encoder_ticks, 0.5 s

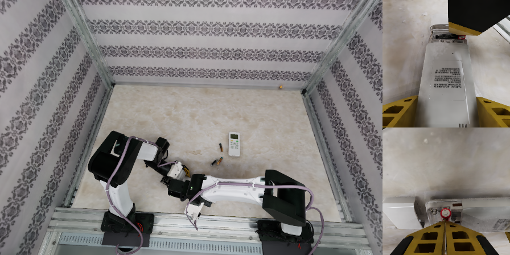R joints 77 113 75 -55 18 -80, 127 15 35, 29 -12 -95, 38 93 0, 0. L joints -20 107 40 -28 59 96, 172 95 12, -33 -78 -53, -92 38 0, 53. Camera -88 45 872, 53 3 -85, 5 -100 -1
2929,3329,2897,1421,2251,1137,0,1821,3264,2501,1729,2714,3143,53

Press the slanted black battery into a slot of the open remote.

2916,3342,2881,1445,2243,1128,0,1823,3265,2510,1723,2691,3140,38
